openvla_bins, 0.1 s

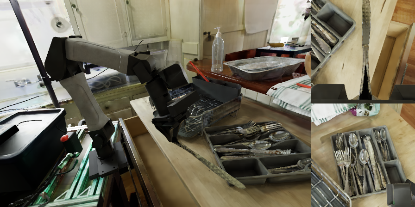R 55 111 511, 44 89 13, -74 44 -51, 21. Camera 444, -11 -90 -43

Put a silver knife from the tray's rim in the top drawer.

122 133 139 135 140 126 0
